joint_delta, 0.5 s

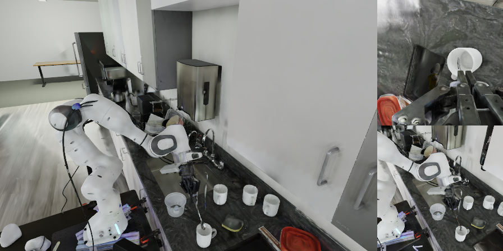R joints -36 -31 9 -154 -37 135 -21, 337 -275 363, 1 -56 -83, -27 80 -54, 2. Camera -8 -901 1054, 41 81 -42, 89 -46 0

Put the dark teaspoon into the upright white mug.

R450592519480399598604499
